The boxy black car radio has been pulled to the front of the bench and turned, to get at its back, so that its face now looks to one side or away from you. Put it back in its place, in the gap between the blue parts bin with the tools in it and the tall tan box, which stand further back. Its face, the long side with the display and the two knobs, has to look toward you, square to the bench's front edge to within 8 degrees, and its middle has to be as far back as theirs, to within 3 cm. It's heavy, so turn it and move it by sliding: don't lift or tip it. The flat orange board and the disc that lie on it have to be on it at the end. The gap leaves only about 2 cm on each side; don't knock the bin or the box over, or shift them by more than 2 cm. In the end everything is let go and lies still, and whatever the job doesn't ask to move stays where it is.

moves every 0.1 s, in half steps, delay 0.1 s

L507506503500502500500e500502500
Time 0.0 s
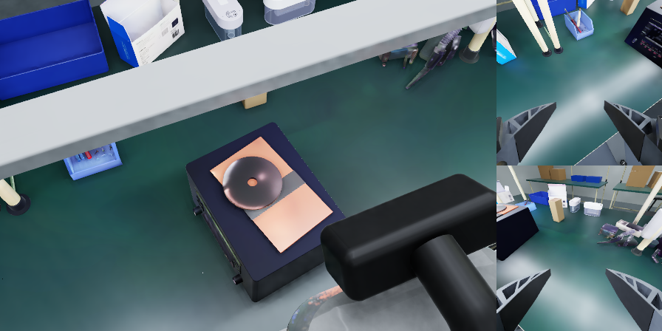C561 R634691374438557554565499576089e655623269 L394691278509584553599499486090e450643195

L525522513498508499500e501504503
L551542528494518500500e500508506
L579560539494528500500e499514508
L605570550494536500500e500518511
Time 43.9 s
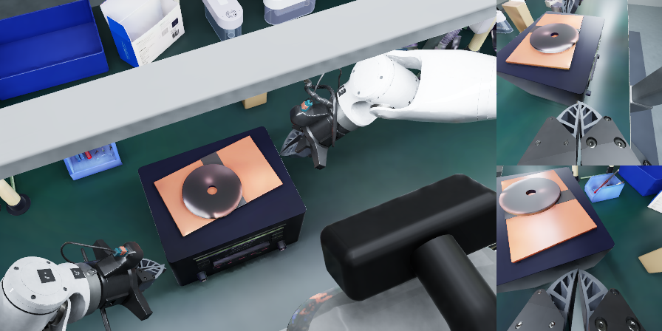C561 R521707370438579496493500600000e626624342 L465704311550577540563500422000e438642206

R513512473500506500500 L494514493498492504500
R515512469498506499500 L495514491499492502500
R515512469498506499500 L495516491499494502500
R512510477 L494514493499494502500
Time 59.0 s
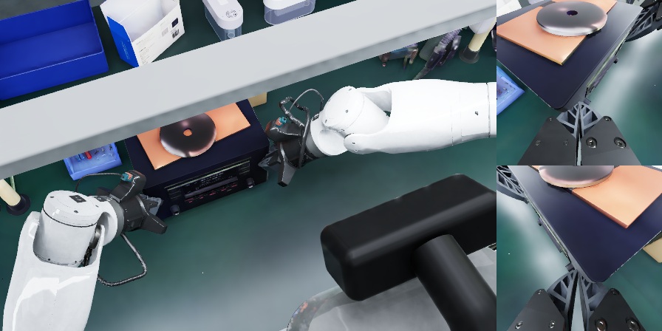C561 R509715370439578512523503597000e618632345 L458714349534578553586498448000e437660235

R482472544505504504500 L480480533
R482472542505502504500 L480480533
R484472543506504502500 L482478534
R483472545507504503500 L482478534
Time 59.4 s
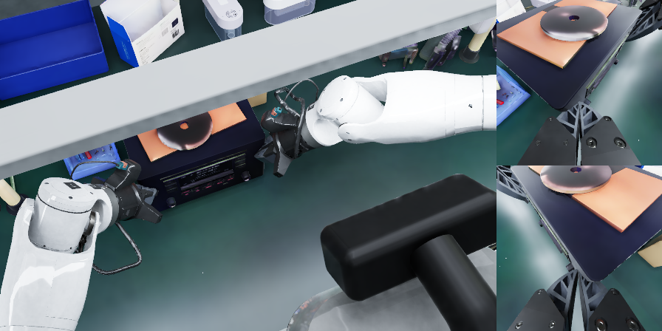C561 R507713374439578512523503597000e616631346 L456712353534578553586498449000e436660239

R484472543507504503500 L482480532504500502500
R486474538507502503500 L485482526
R486476533505502504500 L486484522
R495484517505502504500 L496492505
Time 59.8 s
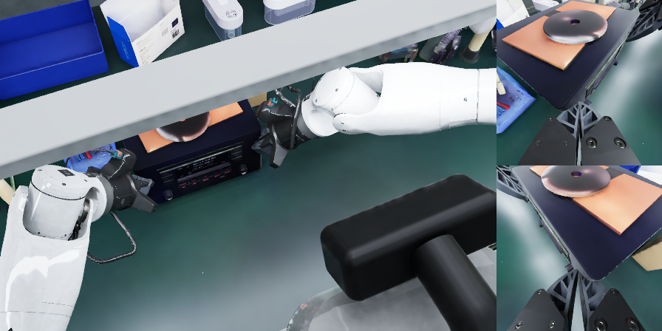C561 R506711377439578513523502597000e614631347 L454710357534578553586498448000e436660242

R501490503506504502500 L502500490
R506496492506504502500 L508504480
R505498487 L508508475e494490472
R505500489 L507510477e493490480
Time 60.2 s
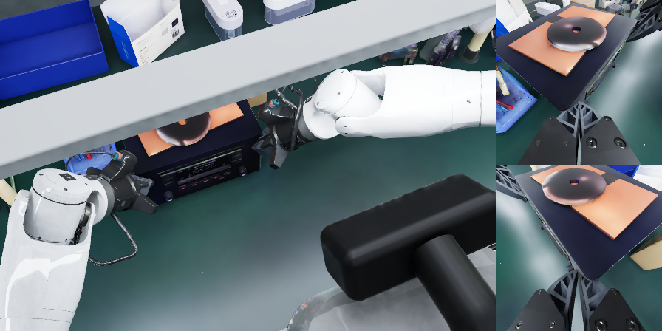C561 R506710377439577516525500597000e615631346 L455709356533576555586500449000e436660240

R503514493 L502524484
R501524498 L501532492
R503534497 L500540494
R502534496 L503540493
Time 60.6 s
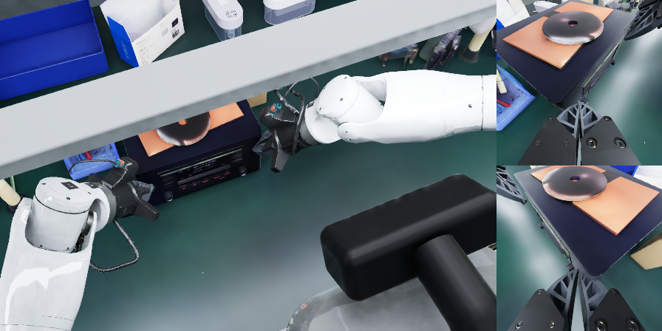C561 R507713376438577516525500597000e616632346 L455712354533576555586501449000e435659238

R502530496 L503534493
R500528496 L503534493
R500532496 L502538494
R502534496 L503540493
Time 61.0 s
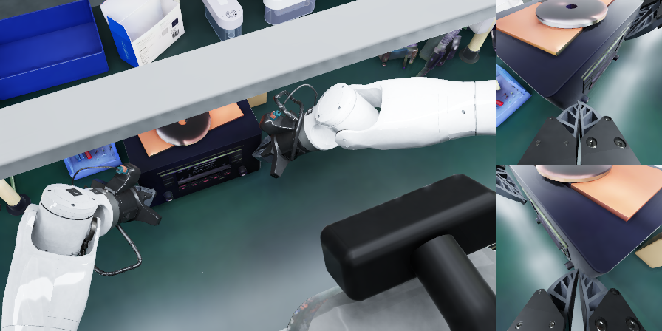C561 R507718376438577516525500597000e614634346 L455717354533576555586500449000e437661239

R502534494 L503540493
R502528496 L503534493
R498522504 L499526502
R495516513 L496520509
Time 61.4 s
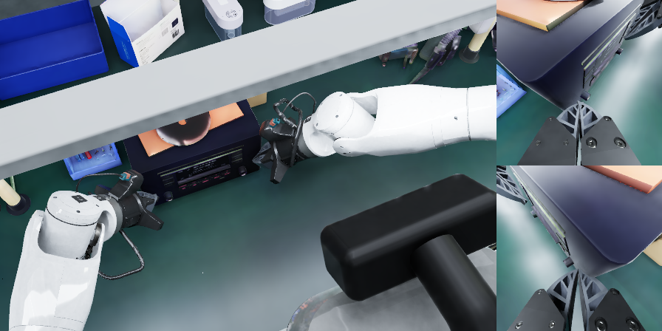C561 R507723376438577516525500597000e613636346 L455723354533577555586500449000e438662239

R493504512 L496504514
R494492515 L497492512
R494484519 L496490509
R493478521 L495488511
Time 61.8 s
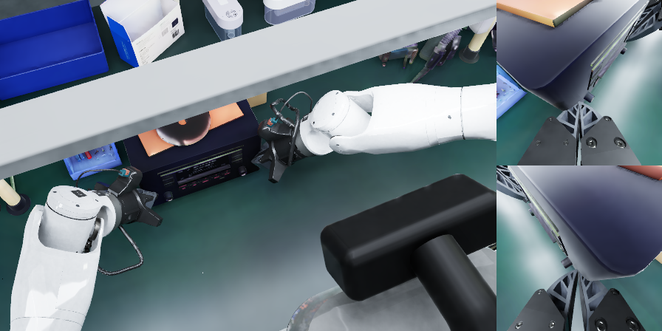C561 R506725377439578514524501597000e611636347 L454724356533577554586499449000e438662242

R492476525 L494484515
R488474528505502504500 L492482518
R486474533505502504500 L490480524
R485474535505502504500 L489480526
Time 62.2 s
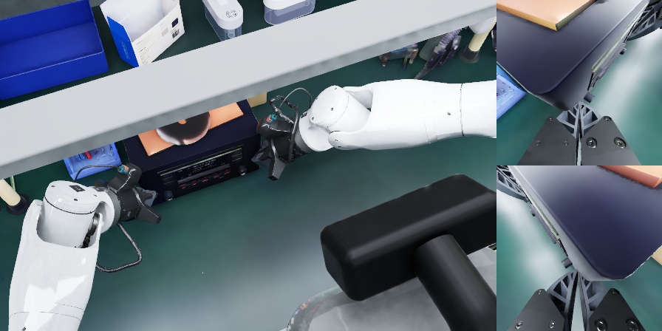C561 R506724377439579513524502597000e610636347 L454723357534578553586498448000e438662244

R484472539505502504500 L486478529
R482472538505502504500 L487478527
R481470540507504503500 L485478531
R480468542507504503500 L487478531
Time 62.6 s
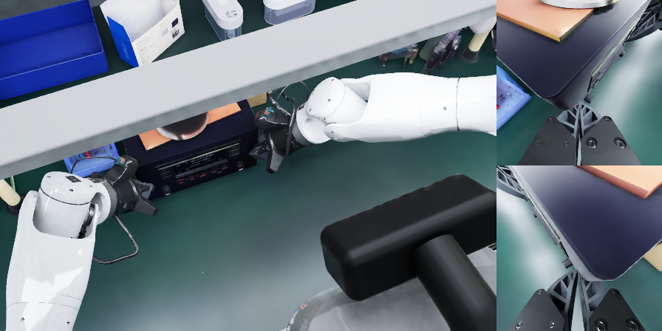C561 R505722381440579513524503597000e609635348 L452721360534578553586498448000e437662247

R480466542507502505500 L486476533
R480466542505502504500 L486476533
R480468542505502504500 L487478531
R482468542505502504500 L487476531
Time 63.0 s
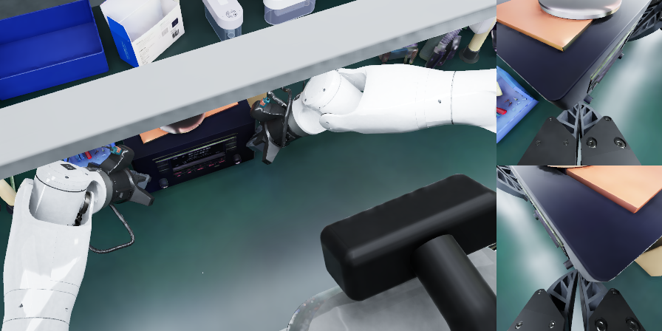C561 R503720385440579513524502597000e607634349 L450719364534578553586498448000e437661251

R482468542507502505500 L487478531
R482468542507502505500 L487478531
R482468542505502504500 L486476533
R482468542505504504500 L489476532
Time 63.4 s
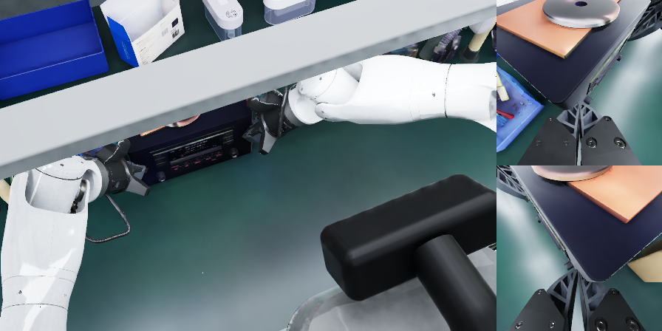C561 R501718389439578513523502597000e604633350 L448717368534578553586498449000e437660255

R487474536507504503500 L492480525
R486474533506502502500 L491480522
R485474535505502504500 L490482524
R485472535507502505500 L492480525
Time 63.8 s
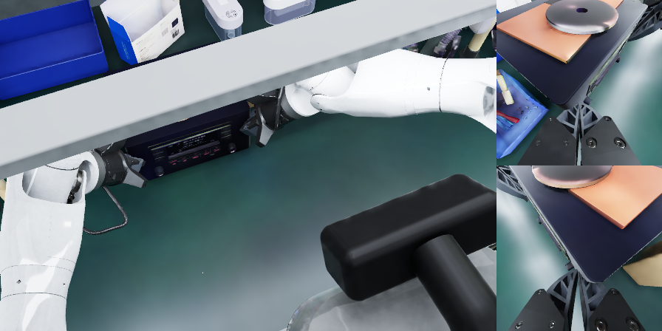C561 R500716392440579513524503597000e602633351 L447715372534578553586498449000e436659258

R488474534507502505500 L493480523
R487474531505502504500 L492482520
R486472533506502502500 L491482522
R488474530506504502500 L494484519
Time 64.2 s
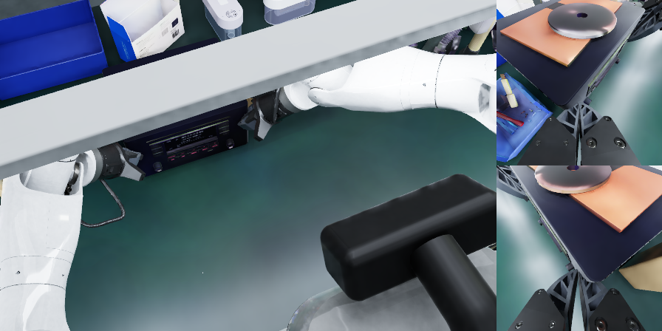C561 R499715394439578513523503597000e601632351 L446713374534578553586498448000e436658261

R488474530507504505500 L495484517
R488476528505502504500 L493486517
R488476528505502504500 L493486517
R488476528507502505500 L493486517
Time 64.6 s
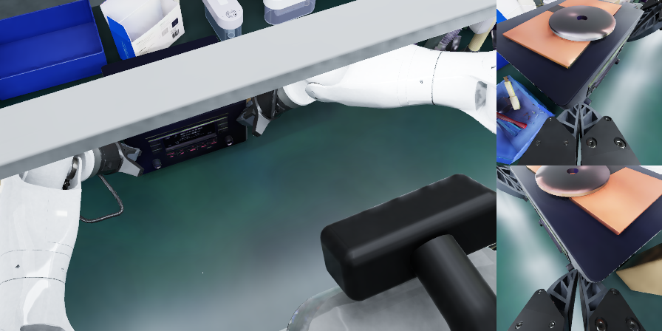C561 R498714396439578513524503597000e599632352 L445712376534578553586498449000e436658263

R489476526505502504500 L493486517
R489478526506502502500 L496488516
R491478527506502502500 L496486514
R492478525505502504500 L496488514
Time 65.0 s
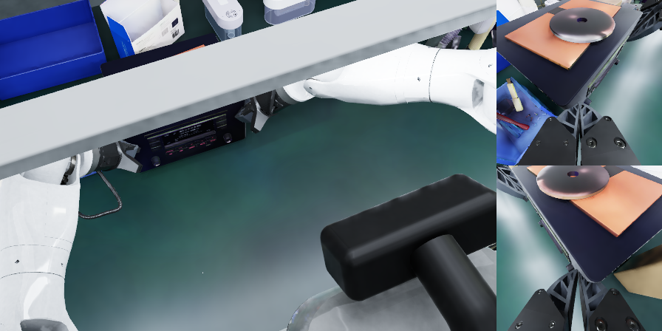C561 R497713398439579513524502597000e598631352 L445712377534578553586498449000e436657264

R490478524507502505500 L494488515
R489478526507502505500 L494486515
R489476526506502502500 L493486517
R491476527506502502500 L496486516
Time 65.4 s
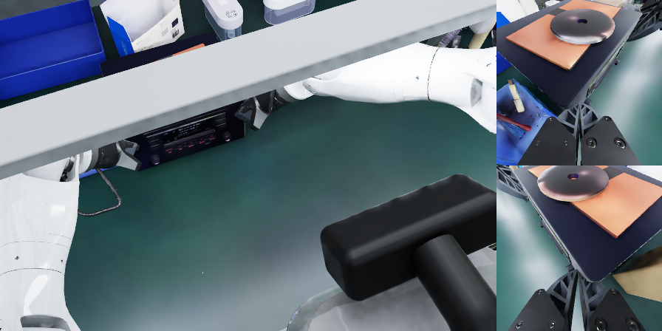C561 R497712399439578513524502597000e598631352 L444711378534578553586498449000e436657265

R492478525505502504500 L496488516
R490480524505502504500 L495488513
R490480524506502502500 L494488515
R490480524506502502500 L495488513
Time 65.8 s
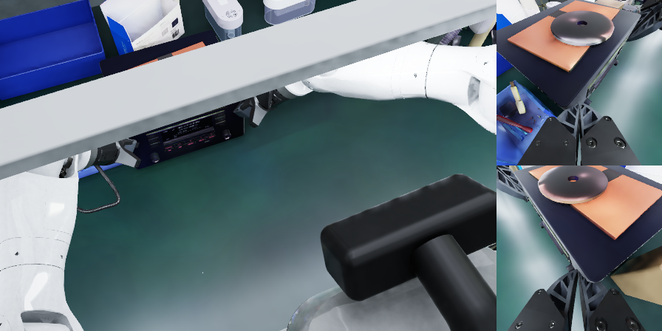C561 R496711400439578513524502597000e597631353 L444710380534578553586498449000e437656267

R493480523505502504500 L497488512
R494482519505502504500 L498490510
R494482519507504505500 L497492507
R494482519506504502500 L497492507
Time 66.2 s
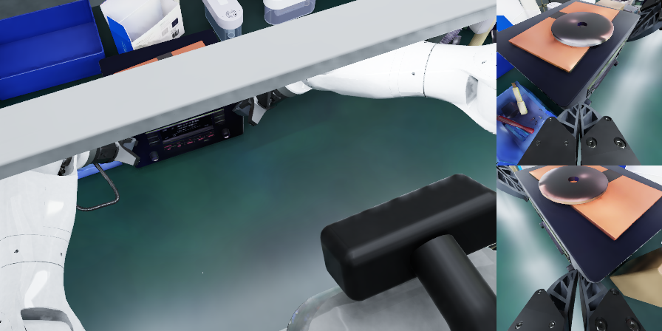C561 R496711401439578513524502597000e596631353 L444710380533578553586498448000e437656267

R493482517506502502500 L497492507
R495482517505502504500 L497492507
R495482517505502504500 L497492507
R493482517505502504500 L497492507
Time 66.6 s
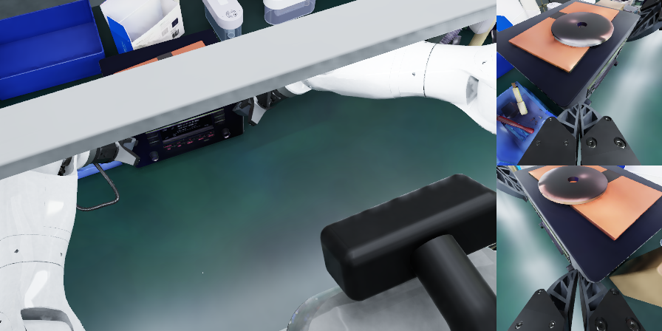C561 R496711401439578513524502597000e596631353 L444710380534578553586498448000e437656267

R493484517505502504500 L497492507
R493484517506502502500 L497492507
R493482517506502502500 L497492507
R495482517505502504500 L497492507
R495482517505502504500 L497492507
R498488506504502502500 L501494498
R502492496 L502498490
R505496487500500500500 L505500483500500500500
R510502480 L506506476
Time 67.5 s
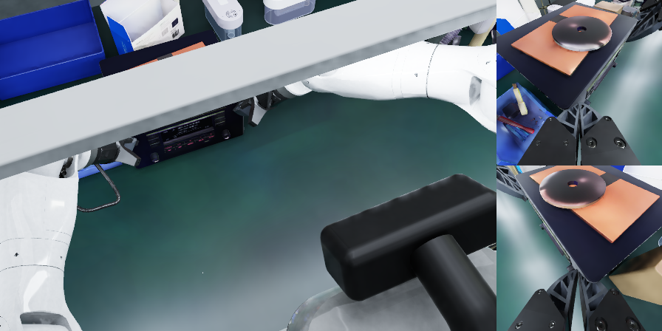C561 R496710400439578515525501597000e597630352 L444709380533577554586500448000e436657266

R507506483 L504512480
R508502482 L505508478
R508496475 L507502473
R510494470 L509500467
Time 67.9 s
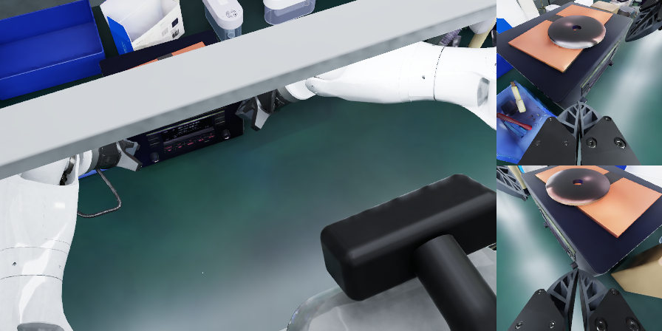C561 R498710397439578515524501597000e600630352 L445708377533577554586500448000e436657262

R510494470 L510502465
R512494470 L512502466
R507496479 L506504476
R506496481498500499540 L506504476496500498540
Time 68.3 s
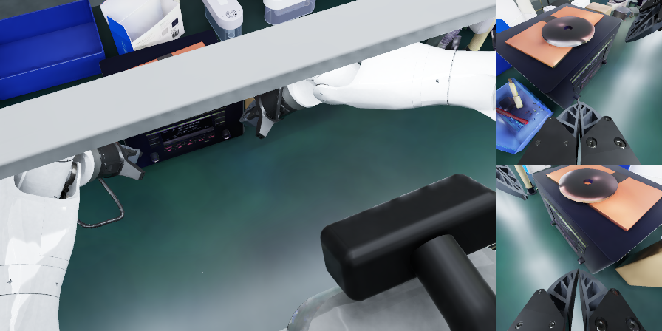C561 R500709392439578514524501597000e605630351 L447707371533577554586500448000e435658257

R507494479498500499540 L508498475496500498540
R509490478498500499540 L509498473497500501540
R508490480500500500533 L508500475497500501533
R505492483500500500520 L507500477498500499520
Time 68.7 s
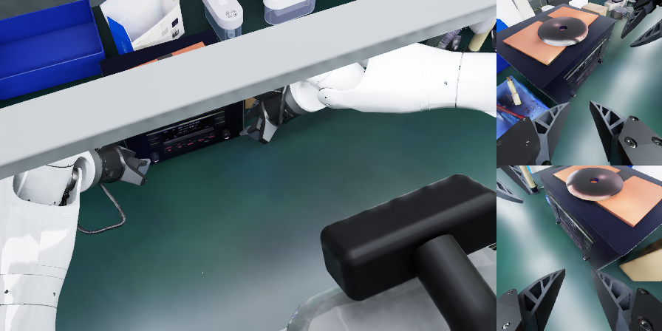C561 R502708388440579514524502597048e608629350 L449706368533577554586499448048e434657253

R505492483500500500509 L504500480498500499509
R505494489 L502504484
R505494489500500500528 L504502484498498499528
R505494489500500500527 L504500484498498499528
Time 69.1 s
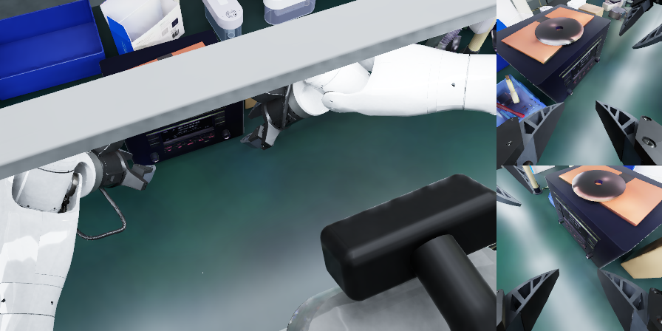C561 R503707385440579514524501597068e610629349 L450705365534577554586499448067e434657251

R503494488500500500516 L504502484498500499516
R504494491 L502502486
R502494490 L504502486
R504494491 L504502486
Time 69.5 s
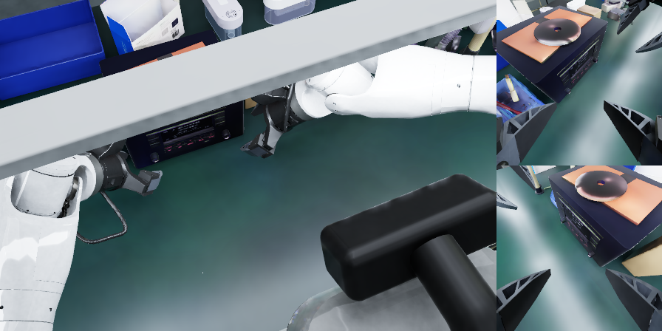C561 R503706383440579514524501597089e611629349 L451704363534577554586499448089e433657249

R501494492 L504502486e490488487
R503494493 L501502487e489486489
R503494493 L501504487
R502496494 L504502491
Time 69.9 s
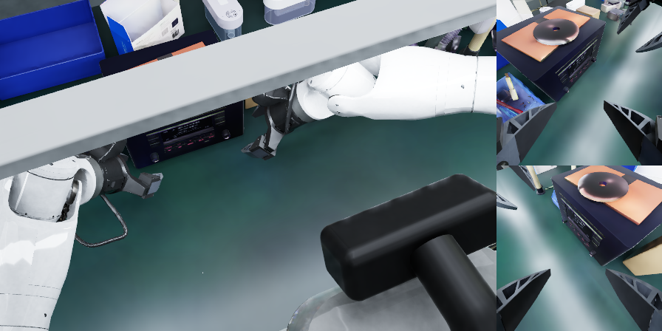C561 R504705382440579514524501597089e612628348 L451703362534577554586498449089e432656247

R500496494 L505504489
R501494492 L503502488
R503494493 L501502487
R503494493 L501502487
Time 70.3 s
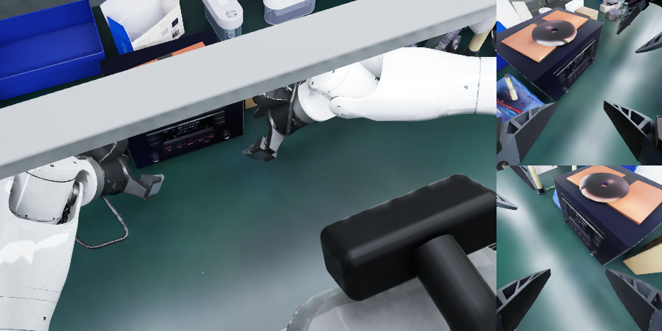C561 R504704381440579514524501597089e613628348 L452702360534577554586499448089e432655246

R503496493 L503504488
R502496494 L502504490
R502498496 L501504492e492490494
L500504494e493490495
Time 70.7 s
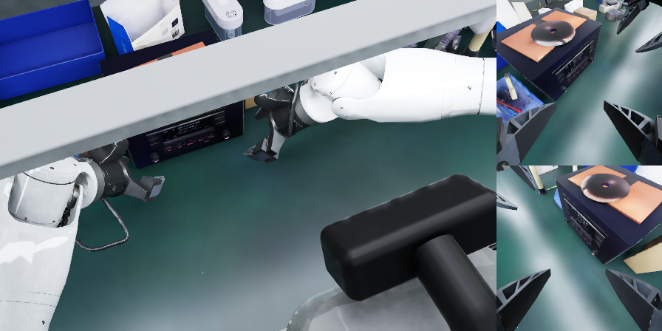C561 R505704380440579514524501597089e614628348 L452702359534577554586498448089e432655245

L500506496
L499504497
L500504496
L502504496
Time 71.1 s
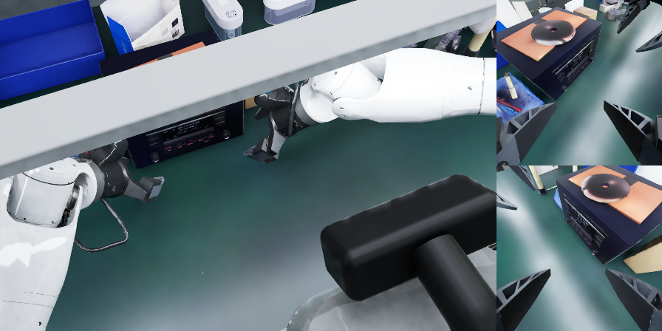C561 R505703379440579514524501597089e614628348 L452702359534577554586498448089e431654244

L501504498
L501504498
hold
hold
hold
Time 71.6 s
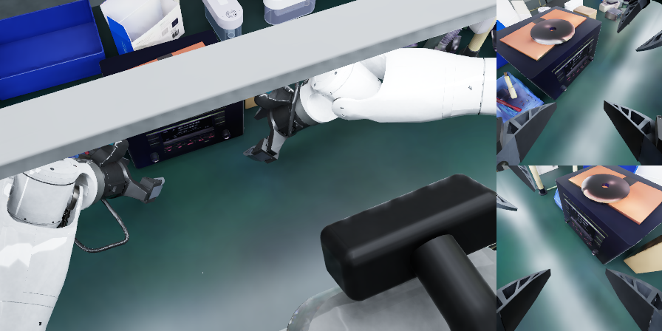C561 R505703379440579514524501597089e614628348 L452702359534578553586498448089e431654244

hold
hold
hold
hold
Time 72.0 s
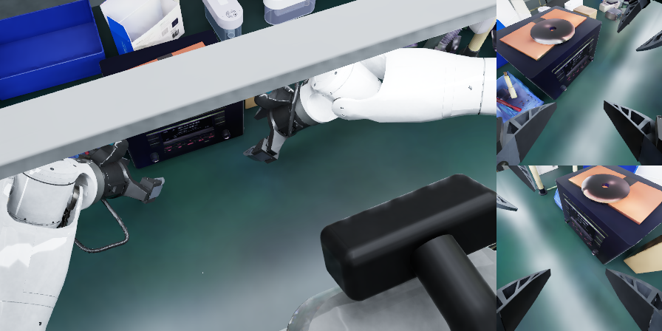C561 R505703379440579514524501597089e614628348 L452702359534578553586498448089e431654244

hold
hold
hold
hold
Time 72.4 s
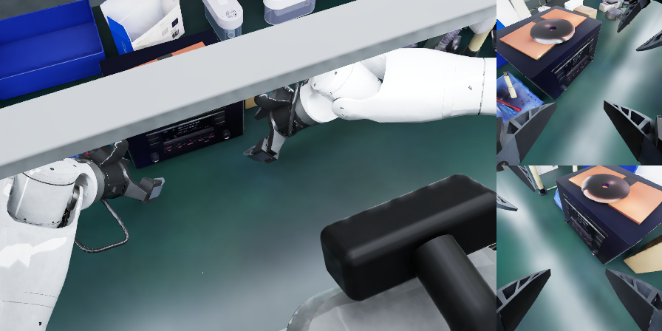C561 R505703379440579514524501597089e614628348 L452702359534578553586498448089e431654244

hold
hold
hold
hold
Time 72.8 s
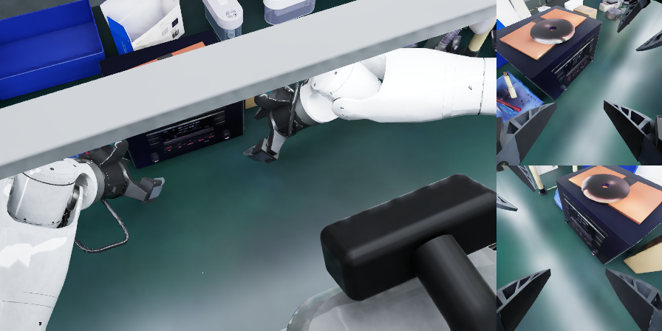C561 R505703379440579514524501597089e614628348 L452702359534578553586498448089e431654244

done
